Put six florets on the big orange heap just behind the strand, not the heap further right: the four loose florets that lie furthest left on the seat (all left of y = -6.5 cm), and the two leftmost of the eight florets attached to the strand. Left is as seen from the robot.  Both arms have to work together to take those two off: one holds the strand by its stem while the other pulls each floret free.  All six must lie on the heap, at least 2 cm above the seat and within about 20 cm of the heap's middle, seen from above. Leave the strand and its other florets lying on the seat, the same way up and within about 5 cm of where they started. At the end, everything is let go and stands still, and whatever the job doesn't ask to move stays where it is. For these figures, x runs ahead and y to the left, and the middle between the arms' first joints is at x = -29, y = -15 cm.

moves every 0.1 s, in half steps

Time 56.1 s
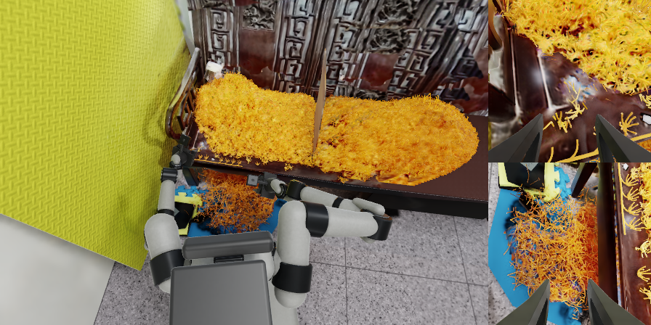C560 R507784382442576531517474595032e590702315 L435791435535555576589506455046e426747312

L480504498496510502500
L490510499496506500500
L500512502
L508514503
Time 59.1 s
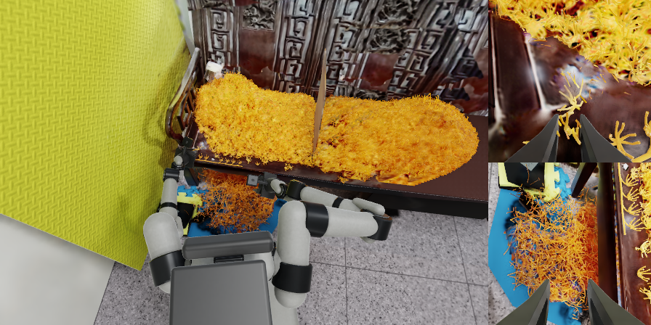C560 R507784382442576531517474595032e590702315 L436802439538556574587505452018e429743320

L496502500500498500483
L494490496
L495478492
L493458489
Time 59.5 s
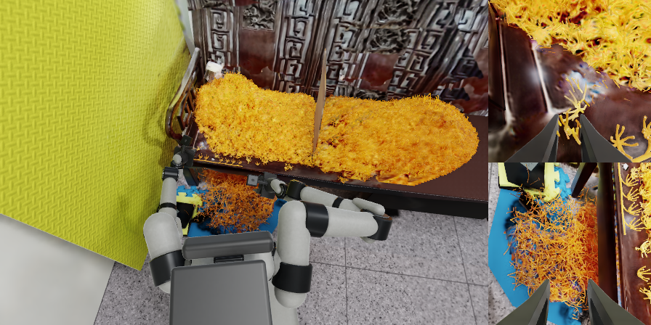C560 R507784382442576531517474595032e590702315 L435798440536556575588506453018e429744319

L493456481
L497478484
L499498490
L503510492
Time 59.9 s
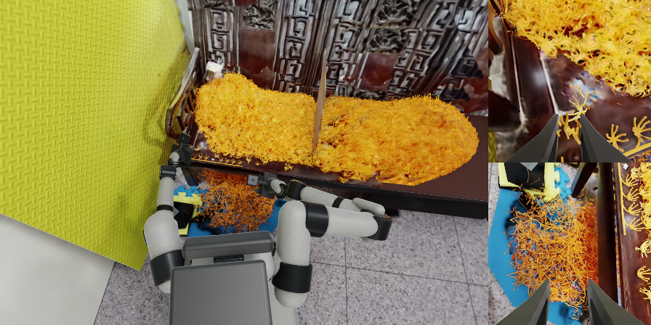C560 R507784382442576531517474595032e590702315 L434792438536555575588507453018e426745316

L503510492
L502508494
L502508494
L502506496
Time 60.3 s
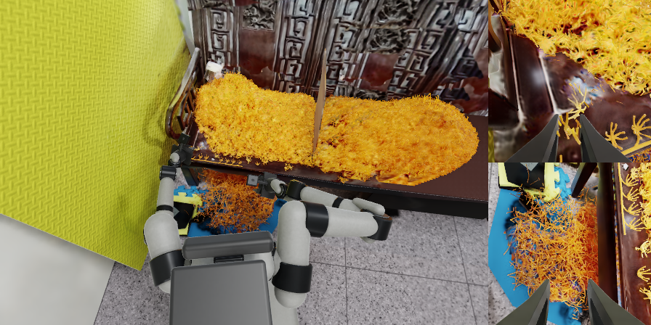C560 R507784382442576531517474595032e590702315 L434793438536556575588506453018e426745315

L502504496
L502504498
hold
hold
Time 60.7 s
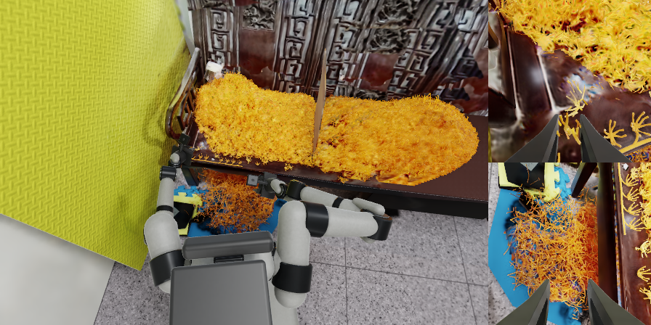C560 R507784382442576531517474595032e590702315 L434793438536556574588506453018e426745315

hold
hold
L530488502504498498490
L556478502508494497490
L576472508508494495490
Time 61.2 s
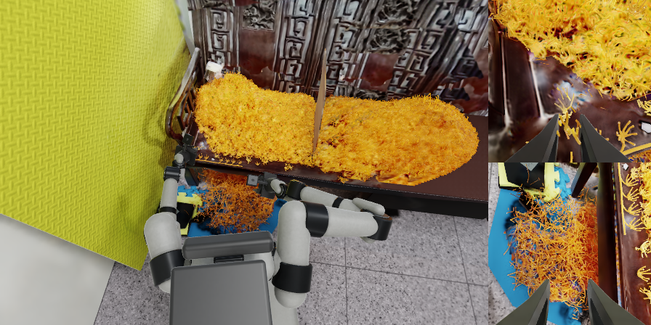C560 R507784382442576531517474595032e590702315 L441792437536554576589506454018e428747314

L577472514507494492490
L569470519504494494490
L543478513504496496490
L543478515
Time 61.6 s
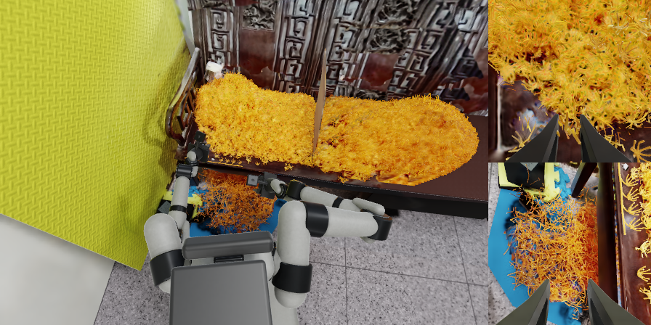C560 R507784382442576531517474595032e590702315 L454788439537551578590503456018e435748315

L546474522504494498490
L568468525504496496490
L549472518504498496490
L539478519504496498490
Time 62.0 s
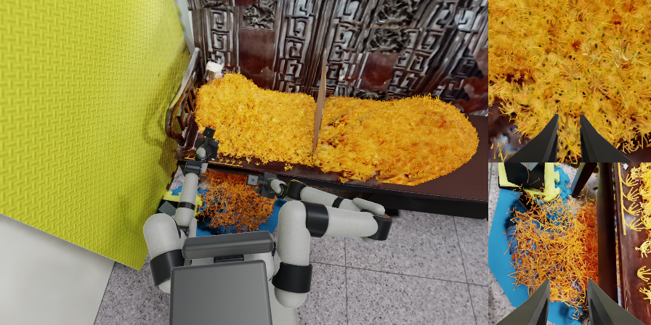C560 R507784382442576531517474595032e590702315 L464784443537549579590502457018e440748318

L544480522502494498490
L568474525502496494490
L546472522
L538476523504496498490
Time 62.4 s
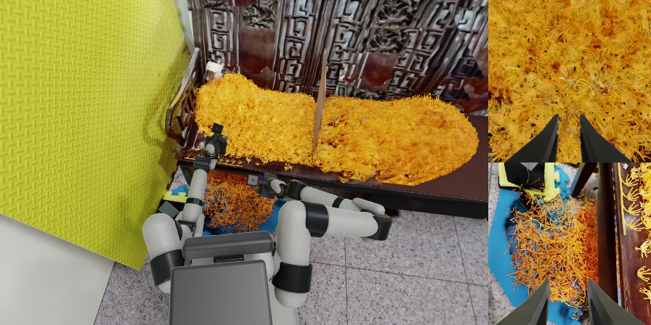C560 R507784382442576531517474595032e590702315 L474781446537547580591499459018e446746322

L546482524504496498490
L568474527504496494490
L548470522504498496490
L540474523506496496490
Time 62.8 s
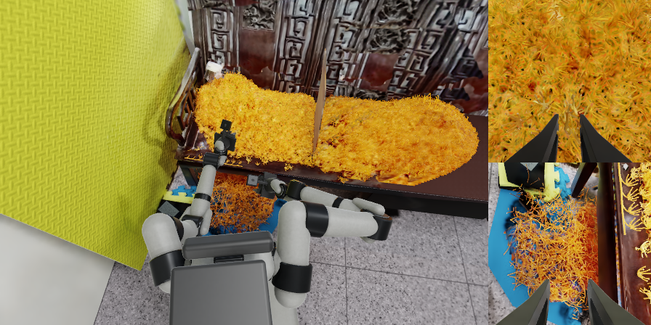C560 R507784382442576531517474595032e590702315 L485778449537545581592497460018e452744325

L534486523506494494490
L542490521505494492490
L533486519504496494490
L523484518504496496490
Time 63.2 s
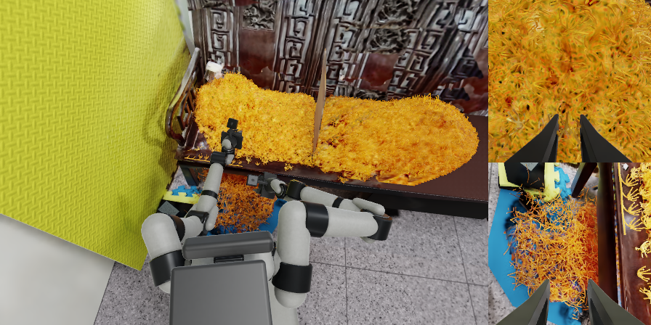C560 R507784382442576531517474595032e590702315 L492778452537543582592494461018e457741328

L513484515504496498490
L505496512
L499504512
L495506512
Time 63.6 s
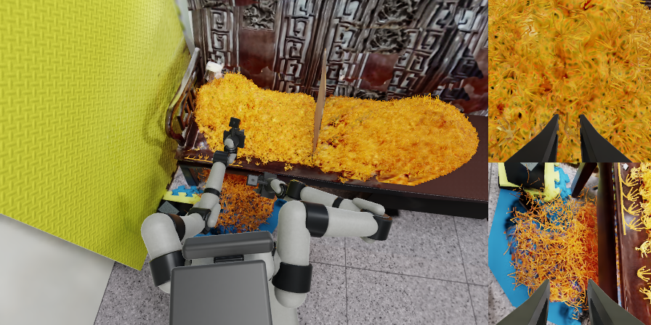C560 R507784382442576531517474595032e590702315 L494779453537542583592494462018e459739330

L497504512
L499498512
L499498510
L499500510
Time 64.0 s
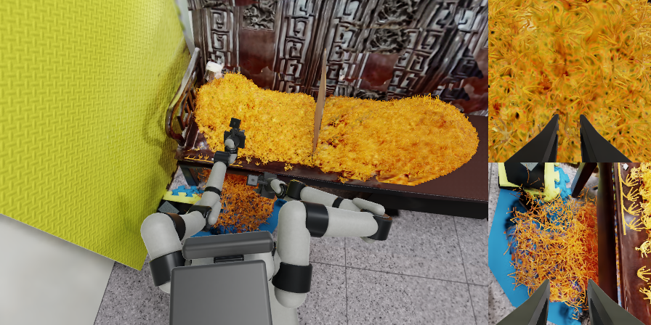C560 R507784382442576531517474595032e590702315 L495781454537542583592494462018e459738332

L497500510
L497494508502498500514
L496494506502498500507
L496494506502498500506
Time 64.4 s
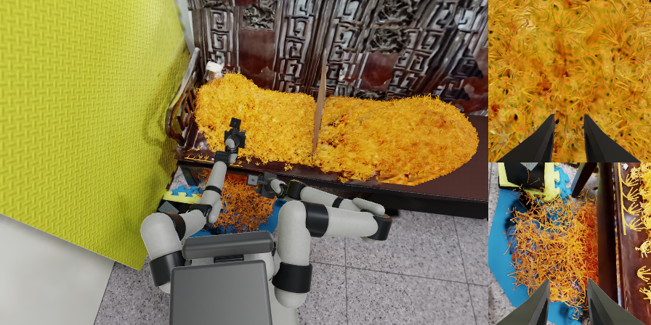C560 R507784382442576531517474595032e590702315 L495782455537542583592494462025e460737333

L494494504
L496494504
L496496504
L496498502
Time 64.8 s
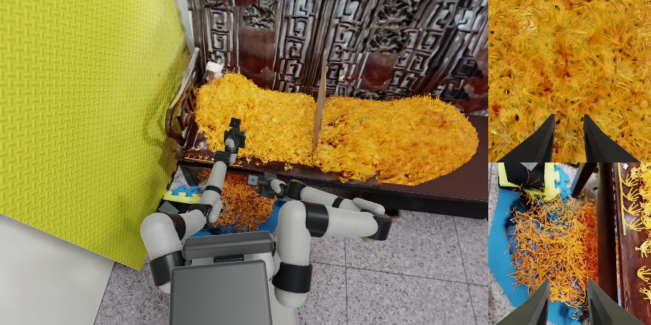C560 R507784382442576531517474595032e590702315 L495782455536542583593494463025e460736333

L498496502
hold
hold
L496492500
L492486497
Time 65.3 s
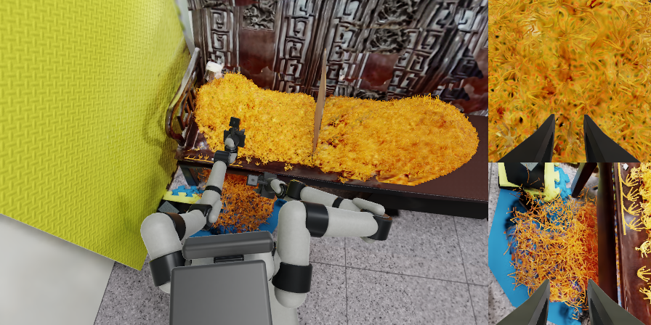C560 R507784382442576531517474595032e590702315 L494779456536541584593495463025e460737332

L489470487
L488464477
L464484473486492501513
L444506476474484504513
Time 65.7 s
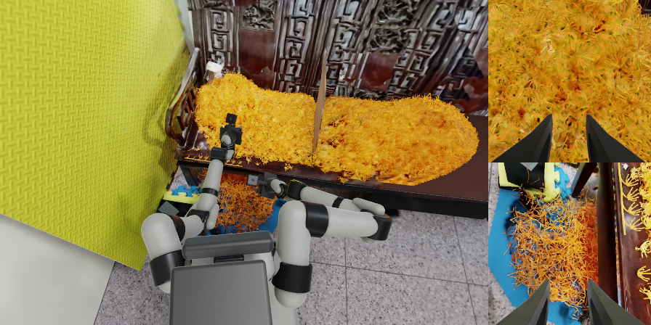C560 R507784382442576531517474595032e590702315 L489772453532545583594494467033e457741329

L434520477474484504509
L429520482478486502500
L425526482480486502500
L427530482480486502500
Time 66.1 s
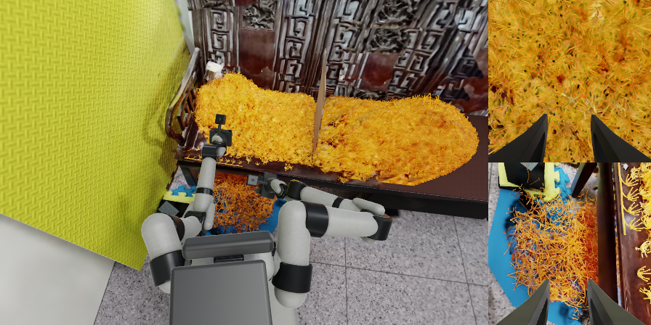C560 R507784382442576531517474595032e590702315 L475776449523558578597492478037e455742328

L431524487484488501500
L429526486484488503500
L429526486486488503500
L431522489486486503500
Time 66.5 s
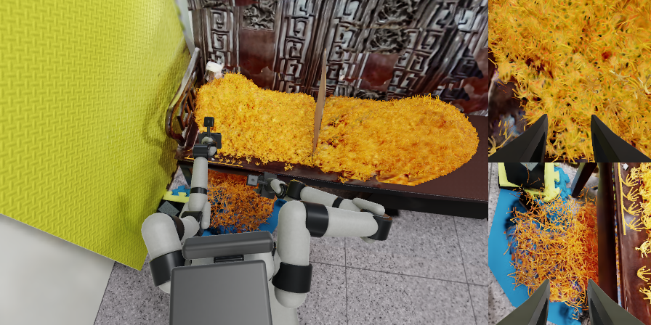C560 R507784382442576531517474595032e590702315 L461782447515566574599491488037e452741328

L429526488486486503500
L431528489484486503500
L433536487482484505500
L437534487484486505500
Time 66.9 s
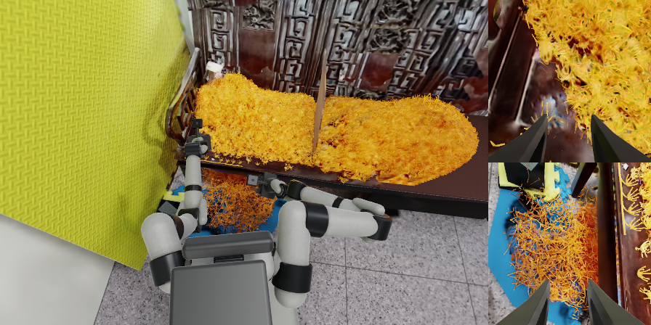C560 R507784382442576531517474595032e590702315 L447787445505573568600493500037e450740330

L463520491490492501500
L470518494490490503500
L468522494488486505500
L473524492486486505500
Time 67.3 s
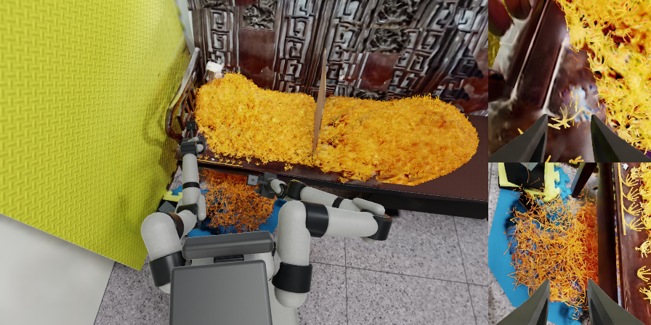C560 R507784382442576531517474595032e590702315 L439791443497578562600496509037e450737333

L486514497490490503500
L494506500494494502500
L500510500
L504514498
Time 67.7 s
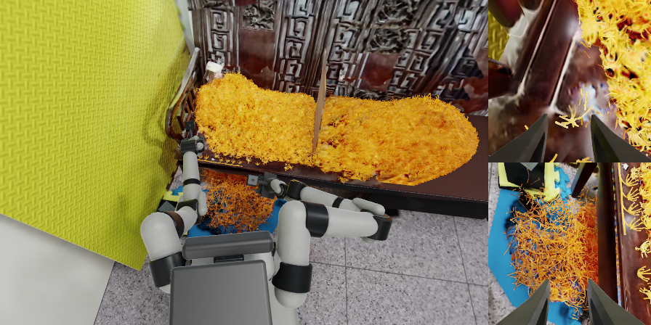C560 R507784382442576531517474595032e590702315 L438793443494580559599498513037e451734335

L504516498
L504514498
L504514498
L504512498
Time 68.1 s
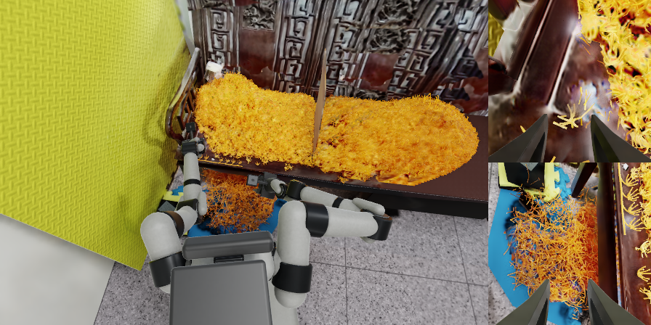C560 R507784382442576531517474595032e590702315 L438796443494580559599498513037e451734336

L504514498
L502508500
L502504498
hold
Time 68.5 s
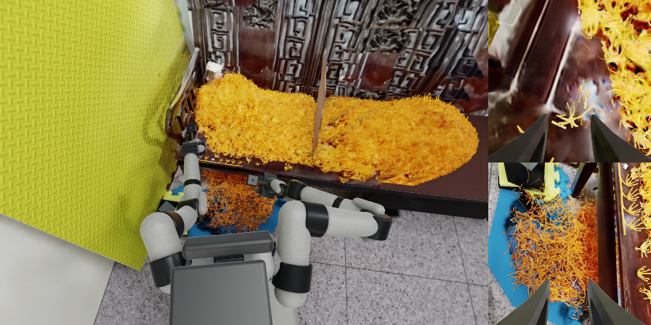C560 R507784382442576531517474595032e590702315 L438797443494580559599498513037e451733336

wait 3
L498514504
L493526508
L496528504
L500520504
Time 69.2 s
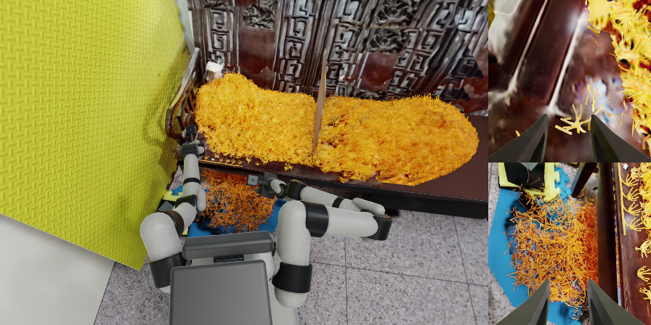C560 R507784382442576531517474595032e590702315 L437802443493581559599499513037e450731338

L502510504
L504508502
L504506502
L504508500
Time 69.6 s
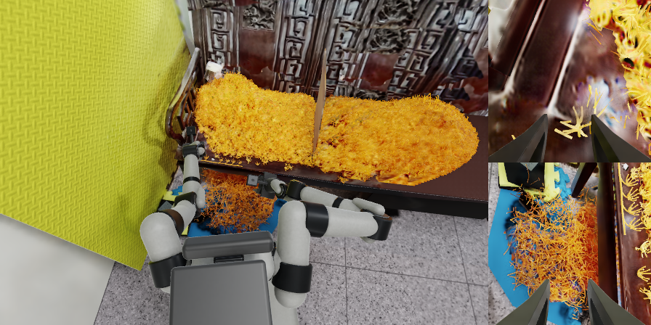C560 R507784382442576531517474595032e590702315 L437803444493581559599499513037e450729340

L504504502500500498463
L504504500500500498463
L506504498500500498476
L506502500500502498482
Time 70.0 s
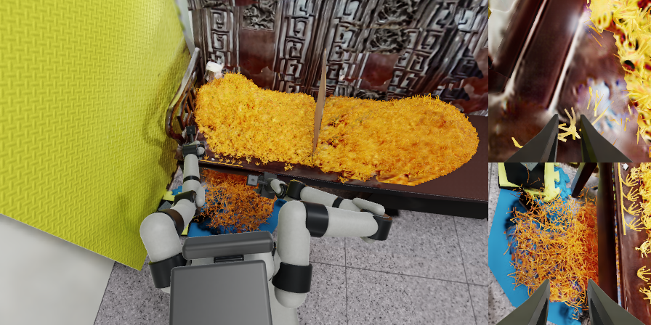C560 R507784382442576531517474595032e590702315 L437803444493580559599499514019e450728340

L502502500500500498482
L502502500500500498482
L502492498
L502480500
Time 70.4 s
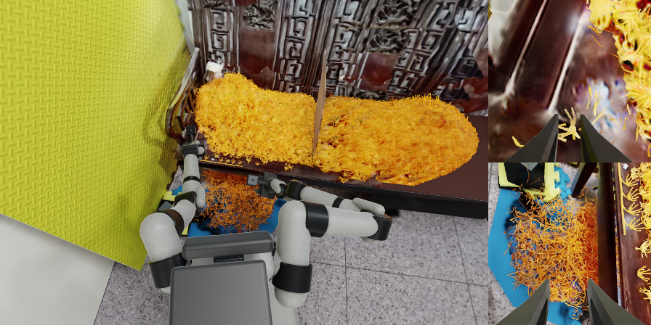C560 R507784382442576531517474595032e590702315 L437802444493580559599498514019e450728340

L500460502
L498454500
L496472500
L494496496
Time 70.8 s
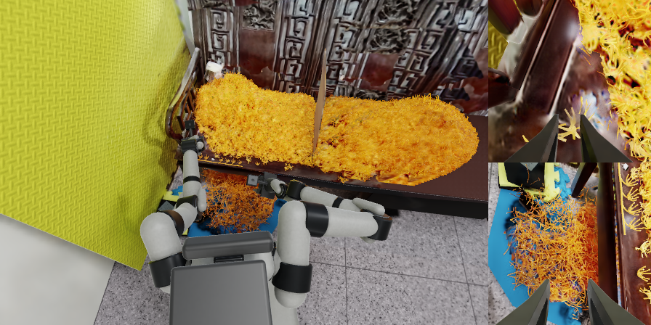C560 R507784382442576531517474595032e590702315 L437794446494579560599498514019e451731338

L494508494e506504496
L496506494
L500504496
hold
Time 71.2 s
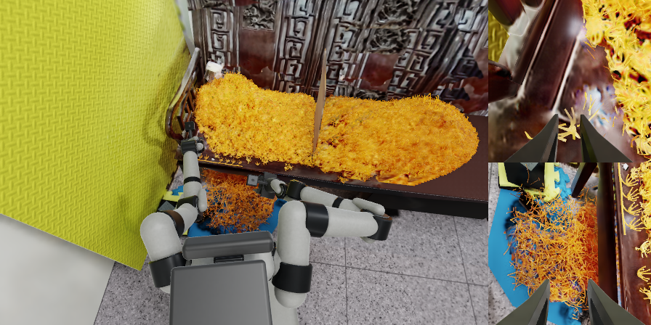C560 R507784382442576531517474595032e590702315 L437795444493580559599498514019e451732337

hold
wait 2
L524480504504508498490
L550462506506514494490
L565460509506514494490
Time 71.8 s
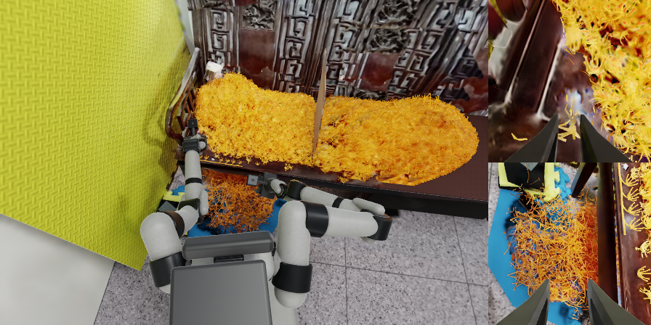C560 R507784382442576531517474595032e590702315 L443790446498579562600496508019e452734336

L564472507504510496490
L572476506504510496490
L550482504504508496490
L548482506504506496490
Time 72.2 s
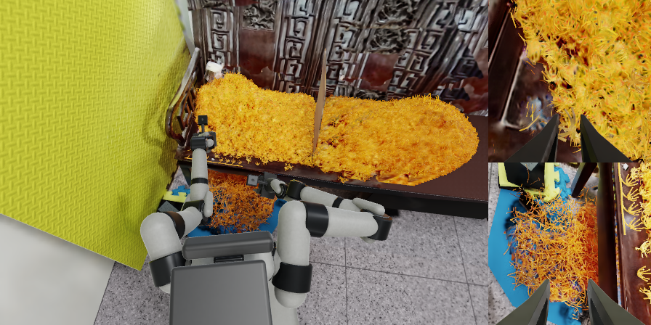C560 R507784382442576531517474595032e590702315 L454785447504576564600494501019e456735335

L556482506504506498490
L576478508504510496490
L554480508504506498490
L546482508504504498490
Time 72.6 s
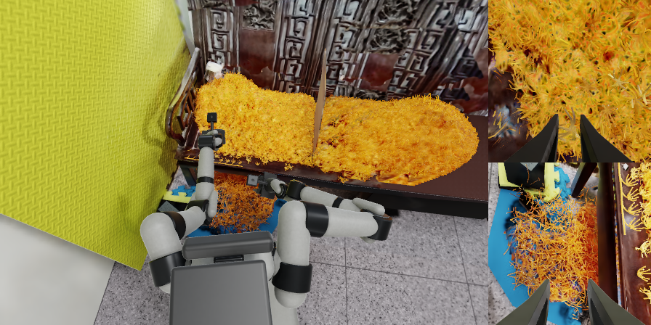C560 R507784382442576531517474595032e590702315 L466781448509575566600491496019e460734335

L558482508504506498490
L575478512506508498490
L555486510506506498490
L551490510506506498490
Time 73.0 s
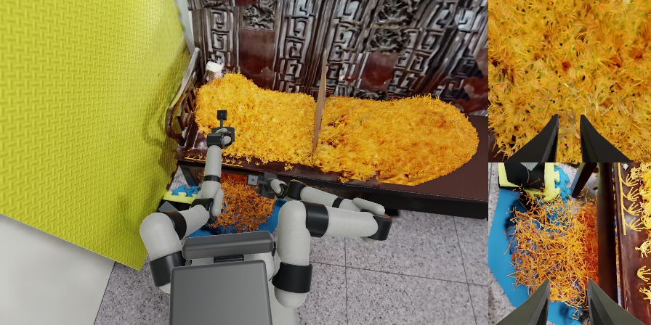C560 R507784382442576531517474595032e590702315 L478778450514572568599489491019e464732336

L557490510506508498490
L575486510506510498490
L553482512506506498490
L545490514508508499490
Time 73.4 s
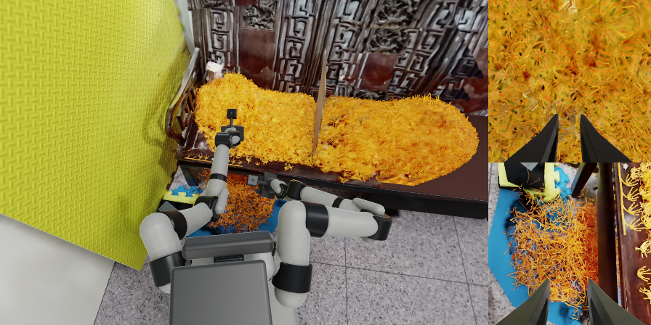C560 R507784382442576531517474595032e590702315 L490776452519570569598487485019e467729337

L543500513510510499490
L545508510508510499490
L541504509508510499490
L533498511508508499490e495482512
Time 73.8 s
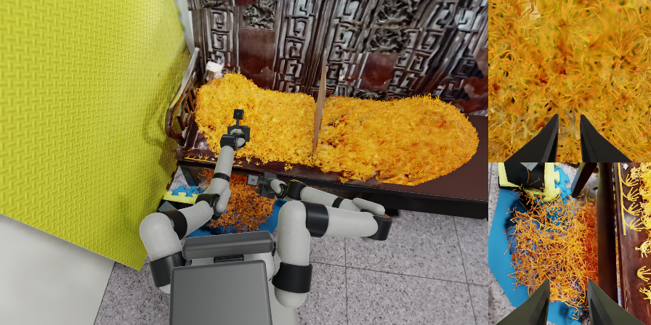C560 R507784382442576531517474595032e590702315 L498778453525566571597487478019e468727339

L521496508506504500490e491484511
L508506505
L494516506
L494518504
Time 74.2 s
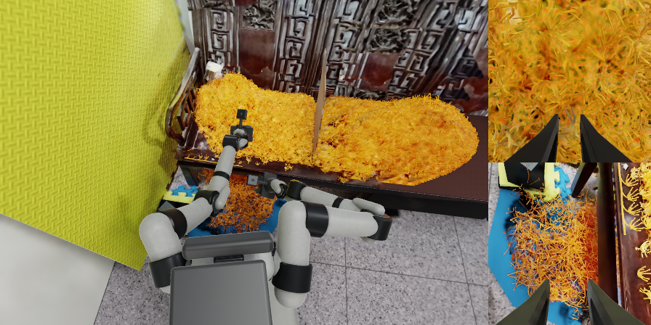C560 R507784382442576531517474595032e590702315 L500779454526565572596487477019e467724341

L498512504
L504504506
L504504504
L502508504
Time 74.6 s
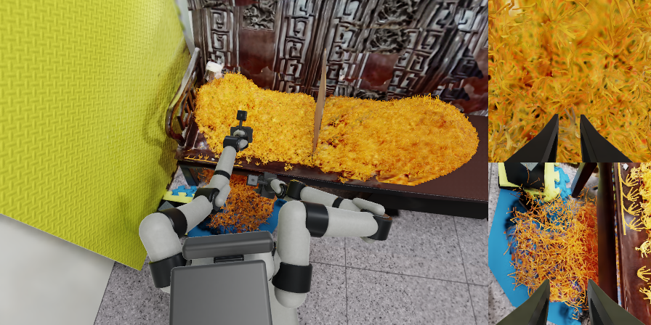C560 R507784382442576531517474595032e590702315 L500781454525565572597488477019e467722342

L502504504e493484510
L500500502500502500514
L496498502502500500507
L492502501502500502506
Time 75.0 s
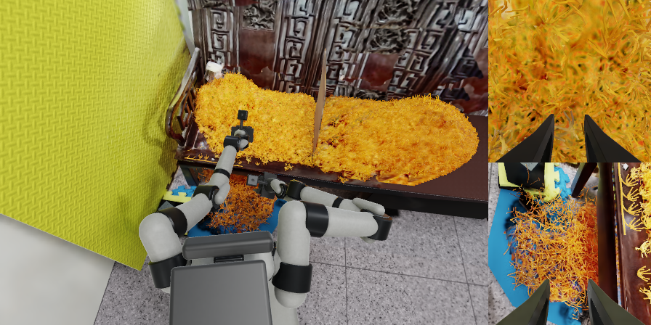C560 R507784382442576531517474595032e590702315 L501781455526564572596487476026e467720343

L494502502
L494504500
L496504500
L494502500
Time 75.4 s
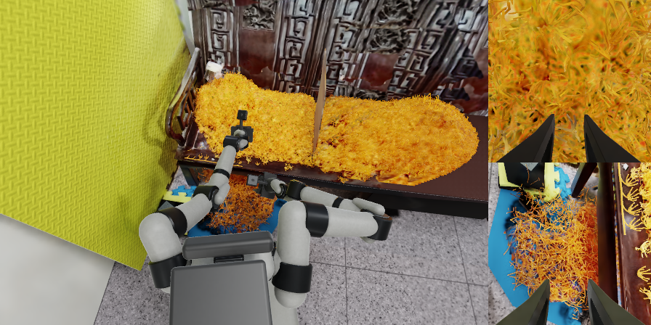C560 R507784382442576531517474595032e590702315 L501781455526564572596488476025e467721343

hold
hold
hold
hold
hold
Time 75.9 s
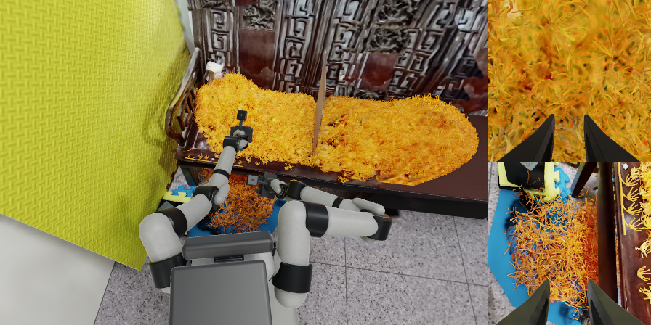C560 R507784382442576531517474595032e590702315 L500781455526564572596488476025e466721343

L498494500
L494488500
L488472497
L487458493
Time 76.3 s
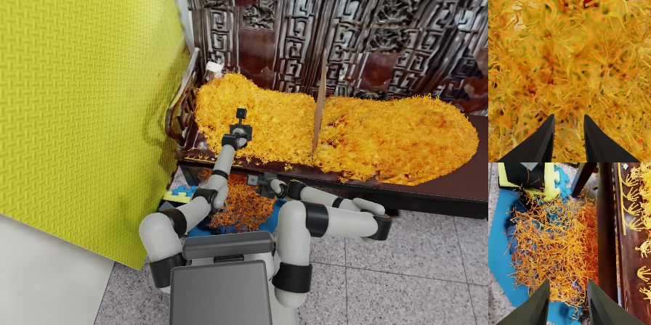C560 R507784382442576531517474595032e590702315 L499776455526564572596488476025e464725341

L463464483500502502509
L442480473500504506509
L432500469497504508506
L432510467495504508500
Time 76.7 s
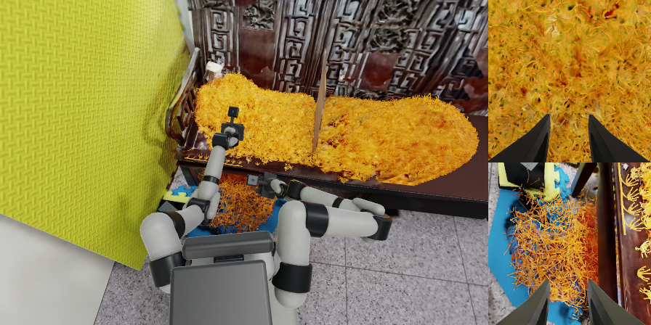C560 R507784382442576531517474595032e590702315 L489771450525565572596492474033e457733335

L436502469498506506500
L430494472500506506500
L451502480500504504500
L452506476498504504500
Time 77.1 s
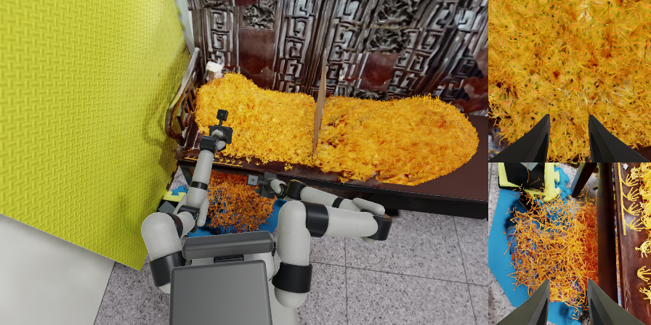C560 R507784382442576531517474595032e590702315 L477770446524566571596496472033e448738331

L448500472498506504500
L430496472500504506500
L447504480
L457506483498502502500
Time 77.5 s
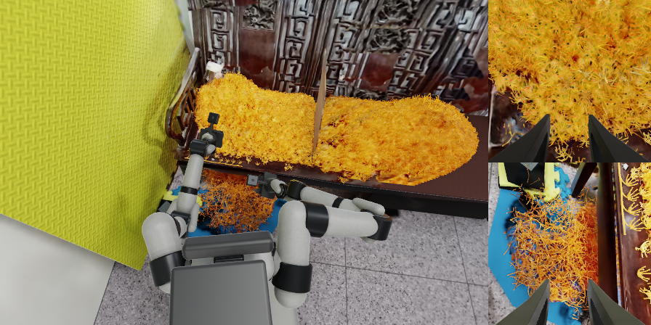C560 R507784382442576531517474595032e590702315 L467769441524567571595498469033e440741327

L463502483
L463498485500504502500
L467502485
L475504486
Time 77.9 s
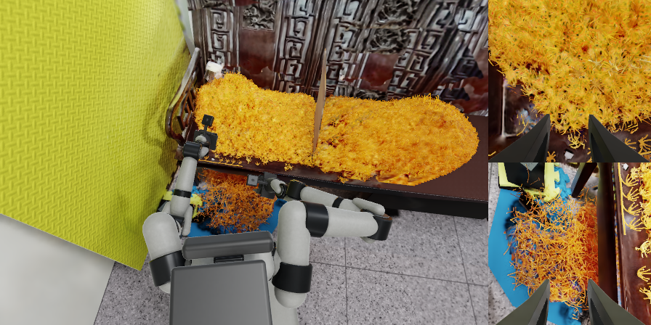C560 R507784382442576531517474595032e590702315 L461769438525567570595500467033e435742324

L481500490
L485500493500500500500
L486500495
L486502495500502500500
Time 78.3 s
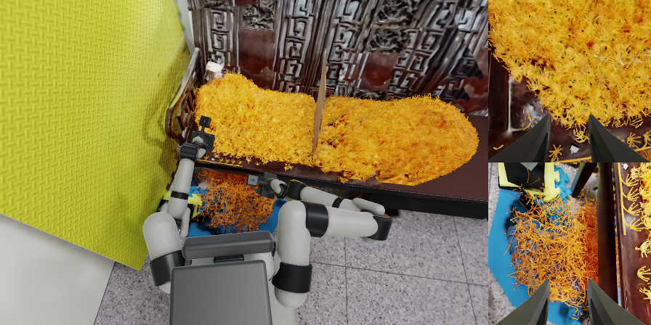C560 R507784382442576531517474595032e590702315 L459769437524567570594500467033e433742323

L486500495
L488498495
L490498497
L494500498
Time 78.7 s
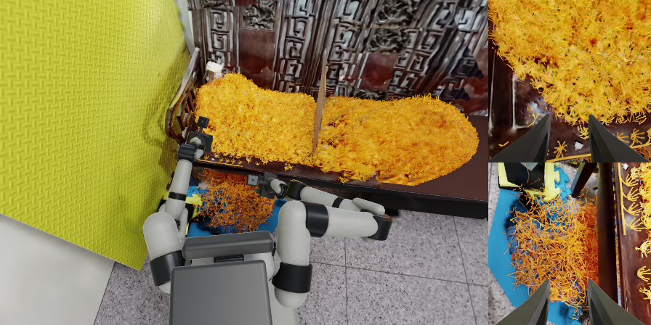C560 R507784382442576531517474595032e590702315 L457769436524567570594501467033e432742322

hold
hold
hold
hold
hold
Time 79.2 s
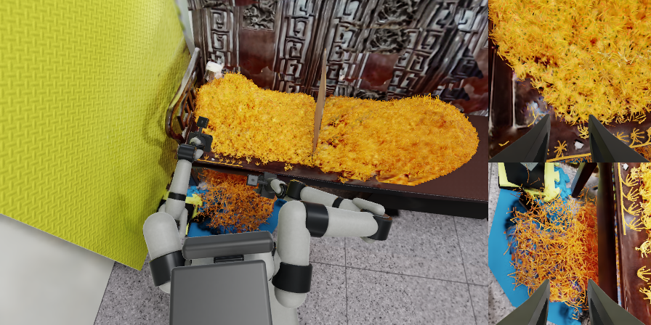C560 R507784382442576531517474595032e590702315 L457768436525567570594500467033e432742322

hold
hold
hold
hold
